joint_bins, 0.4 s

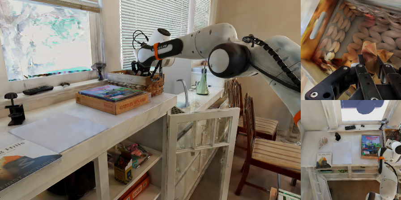R joints -23 48 2 -56 3 148 -136, 867 -350 103, 66 -23 -72, -73 -43 -53, 21. Camera 146 558 303, 54 -79 -29, -82 -57 0

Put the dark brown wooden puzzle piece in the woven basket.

128 134 128 132 128 124 128 0
